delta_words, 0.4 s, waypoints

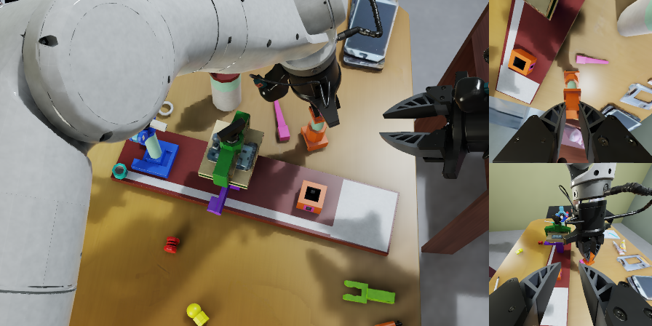R 200 628 330, -84 49 23, 27 0 96, 30. L 125 717 417, 26 96 7, -29 1 96, 20. Camera 834, 0 91 41, 100 0 0

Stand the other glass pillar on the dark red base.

R left 3 down 1 tipaway 2 open 1 L up 4 tipaway 0 close 20
